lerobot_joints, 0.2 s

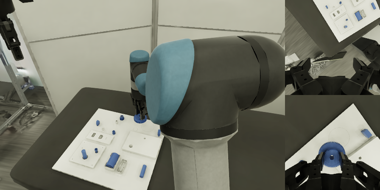R joints -158 -61 92 -122 -90 70, 541 119 90, 0 0 -100, -74 -67 0, 31. L joints -171 -106 86 -70 -90 50, 327 440 465, -1 0 -100, -65 -76 0, 85. Camera -123 -12 700, 79 14 -60, 18 -98 0
{"right_j1.pos": -157.7, "right_j2.pos": -60.6, "right_j3.pos": 92.4, "right_j4.pos": -121.5, "right_j5.pos": -90.2, "right_j6.pos": 70.5, "right_grip.pos": 36, "left_j1.pos": -170.9, "left_j2.pos": -105.7, "left_j3.pos": 86.3, "left_j4.pos": -70.2, "left_j5.pos": -89.8, "left_j6.pos": 50.0, "left_grip.pos": 100}

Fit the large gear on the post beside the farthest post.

{"right_j1.pos": -157.6, "right_j2.pos": -60.8, "right_j3.pos": 92.5, "right_j4.pos": -121.6, "right_j5.pos": -90.2, "right_j6.pos": 70.4, "right_grip.pos": 0, "left_j1.pos": -170.9, "left_j2.pos": -105.7, "left_j3.pos": 86.3, "left_j4.pos": -70.2, "left_j5.pos": -89.8, "left_j6.pos": 50.0, "left_grip.pos": 100}
